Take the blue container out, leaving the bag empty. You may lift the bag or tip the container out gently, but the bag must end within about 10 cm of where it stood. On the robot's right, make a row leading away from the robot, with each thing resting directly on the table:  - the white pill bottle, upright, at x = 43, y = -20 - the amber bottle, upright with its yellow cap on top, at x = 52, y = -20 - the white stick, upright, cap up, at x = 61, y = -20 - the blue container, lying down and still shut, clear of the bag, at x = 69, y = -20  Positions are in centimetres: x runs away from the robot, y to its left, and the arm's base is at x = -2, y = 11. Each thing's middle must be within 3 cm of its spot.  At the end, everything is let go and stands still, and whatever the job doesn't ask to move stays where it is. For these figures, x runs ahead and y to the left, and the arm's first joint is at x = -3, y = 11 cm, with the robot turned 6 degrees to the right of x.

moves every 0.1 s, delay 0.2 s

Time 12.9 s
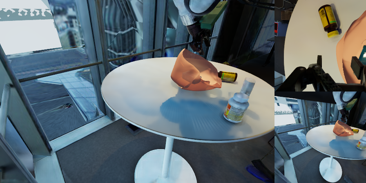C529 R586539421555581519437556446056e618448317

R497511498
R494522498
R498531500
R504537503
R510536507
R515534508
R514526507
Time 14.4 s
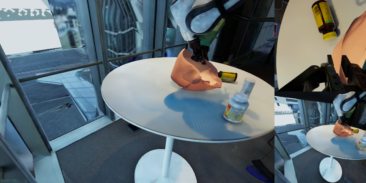C529 R590555423557580519437557447017e617453321

R501495497
R501495497
R500495497
R500495497
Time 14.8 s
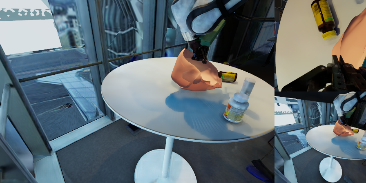C529 R590555423556581519437556446004e617453321

R500495497
R500495497
R500495497
R500495497
R500497498
R500498498
hold
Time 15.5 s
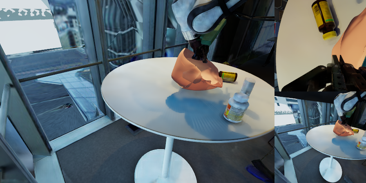C529 R590554423555581519437556446004e617452320

hold
hold
hold
hold
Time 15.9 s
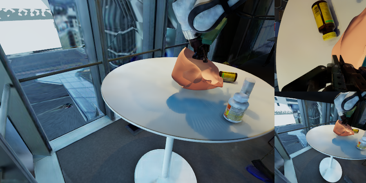C529 R591554422555581519437556446004e618451320

R499493500504500498496
R498485499507500496496
R497473496516500492496
R495463491523500488496
R495459486528501485496
R495459482531501483496
R497460480532502482496
